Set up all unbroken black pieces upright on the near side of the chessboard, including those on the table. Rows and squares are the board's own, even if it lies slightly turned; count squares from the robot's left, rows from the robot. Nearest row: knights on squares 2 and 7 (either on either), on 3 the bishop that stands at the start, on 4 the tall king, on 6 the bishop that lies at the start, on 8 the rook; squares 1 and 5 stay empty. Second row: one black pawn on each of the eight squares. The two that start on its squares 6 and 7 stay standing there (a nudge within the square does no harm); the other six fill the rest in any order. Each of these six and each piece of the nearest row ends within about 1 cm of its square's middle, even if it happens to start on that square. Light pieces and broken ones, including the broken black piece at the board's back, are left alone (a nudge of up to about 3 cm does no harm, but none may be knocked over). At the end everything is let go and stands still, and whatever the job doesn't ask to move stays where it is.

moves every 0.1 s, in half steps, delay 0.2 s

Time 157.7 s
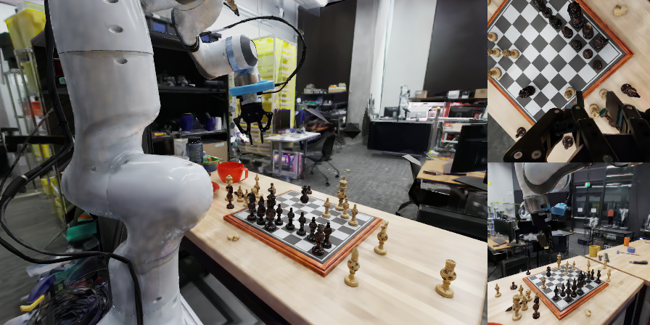C514 R512532450516596478401517503029e462450352

R466484582479468504500
R471488571482474504500
R468490573480474506500
R468488576480472506500
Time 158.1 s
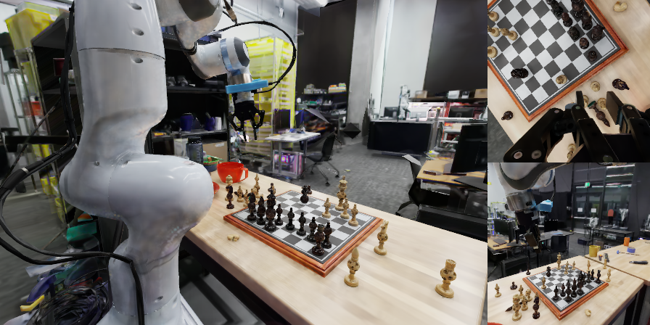C514 R506531460518595474402516489029e464453362

R464486586477470506500
R470488572482476504500
R468498576480474506500
R468508579480472508500
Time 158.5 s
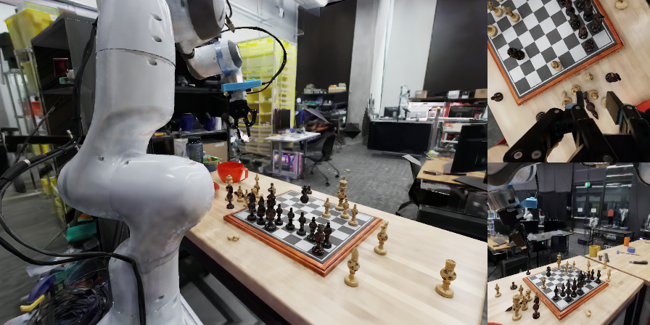C514 R501529470521593470404514476029e465457373

R468512582477472508500
R473538572477470508500
R478564558476470510500
R488568540479472510500
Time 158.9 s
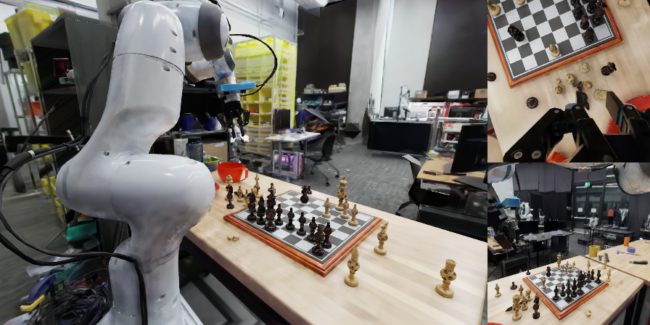C514 R496531480523591466408510463029e466464385

R497576523479474510500
R501578510479472510500
R501582504479470510500
R500564503483476508500
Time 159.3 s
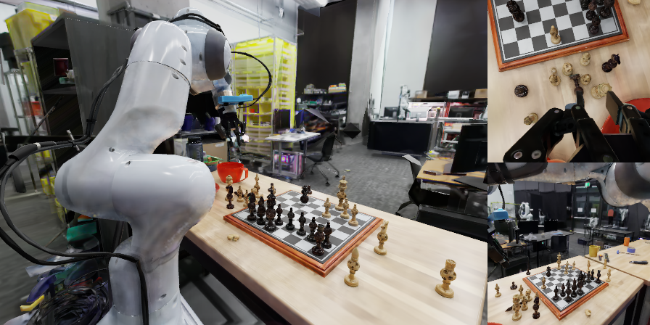C514 R493542486525588461413503451029e466472395

R500570506486476508500
R500578506487476510500
R501586504487474510500
R501574501489478508500
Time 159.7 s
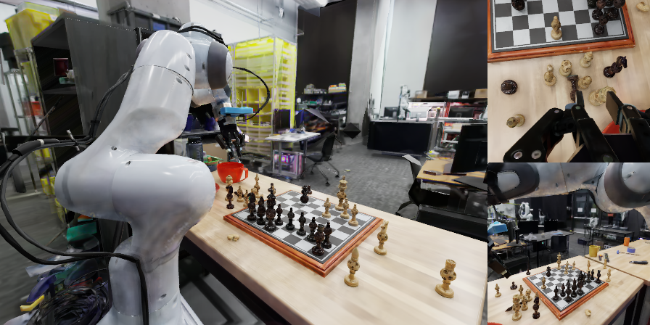C514 R493553486527585456419496442029e467476399

R500568500490482507500
R500558500493486507500
R500550500494490506500
R500544500496490504500
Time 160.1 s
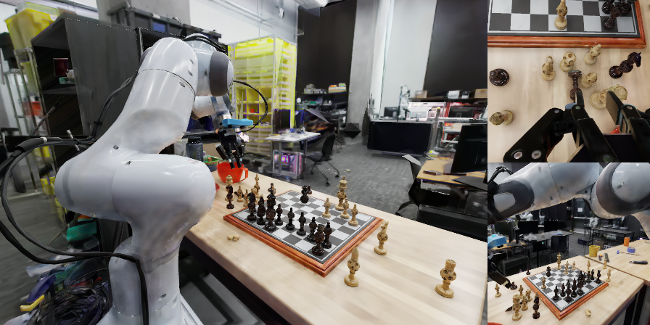C514 R494564486529584453424490436029e467480402

R500538500497492506500
R500532500497492506500
R500526500499492504500
R500524500499494504500
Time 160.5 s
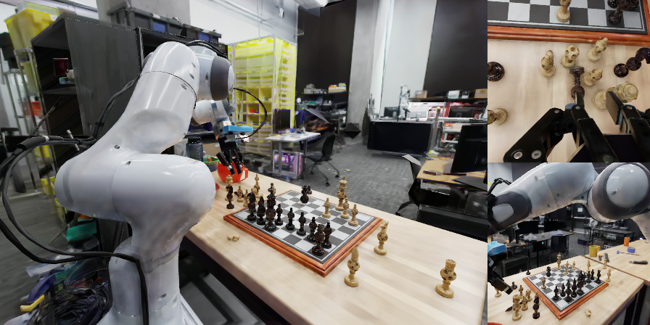C514 R494570486529583452426489434029e467482404

R500524500499494504500
R499524499499494504500
R501520499499494504500
R501514499499494504500
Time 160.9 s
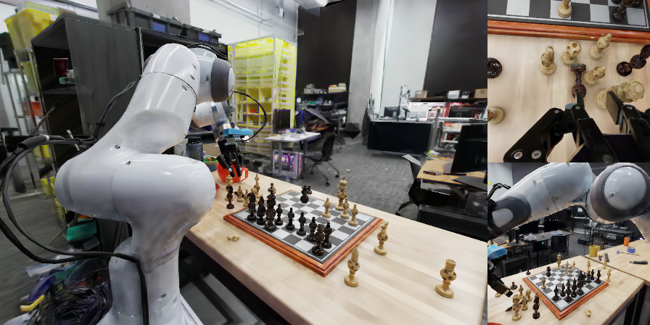C514 R493573486529583452426488434029e468483405

R501510499499494504500
R500506500499494504500
R500506500
R500506500
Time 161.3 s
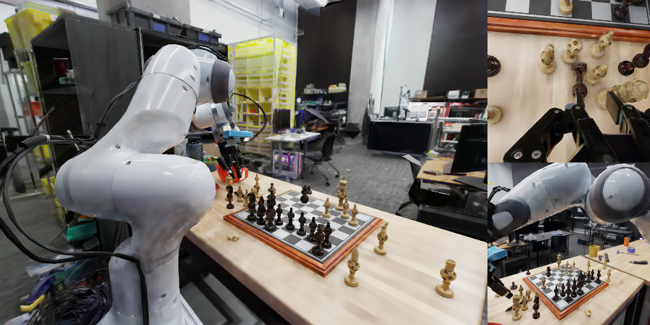C514 R494575486530583452427487433029e468483405

R500504500
R500504497
hold
hold
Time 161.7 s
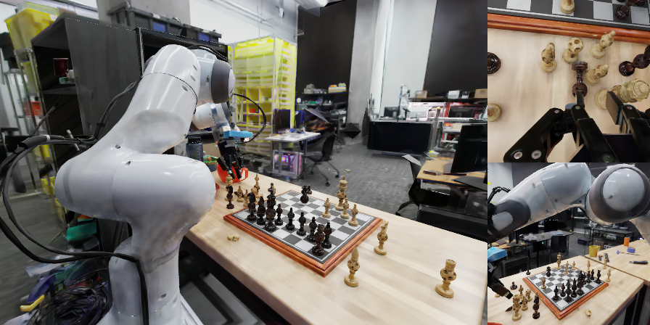C514 R493575486530583452428486432029e468483405

hold
hold
hold
hold
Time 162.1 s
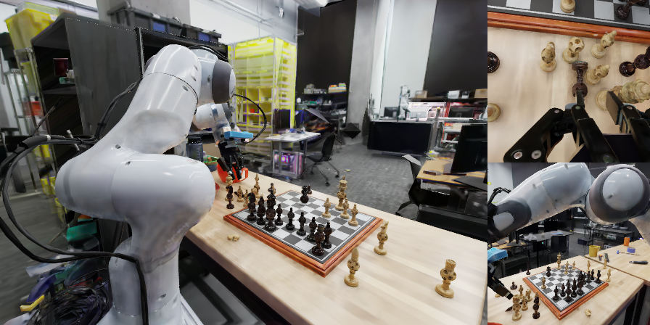C514 R494576486529583452429486431029e468484405

hold
R500514500
R501530501500502500500
R501558501
R501580501
R501582501
R503576500500506497500
